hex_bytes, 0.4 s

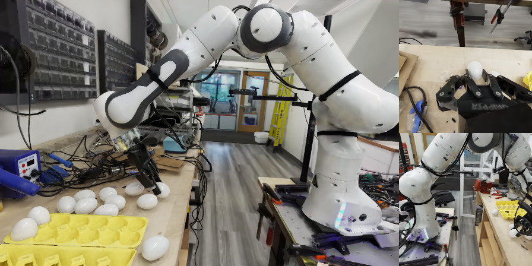R -121 328 623, 51 86 1, 1 1 -100, 44. Camera 366, 1 20 98, 100 -6 0

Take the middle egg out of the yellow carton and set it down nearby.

8027FF7FA81680A80455F
